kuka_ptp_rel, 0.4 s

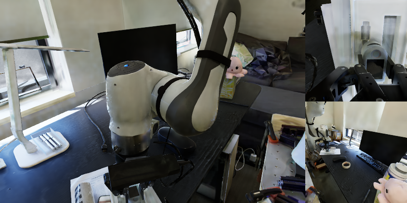R joints 12 30 26 -129 -30 156 103, 409 362 45, 3 4 -100, 63 78 5, 35. Camera 161 620 483, 50 -75 -43, -84 -53 -5

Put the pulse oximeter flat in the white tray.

PTP_REL {A1 0.06, A2 0.15, A3 -0.02, A4 0.18, A5 -0.01, A6 0.01, A7 0.04}
GRIP(50.2)
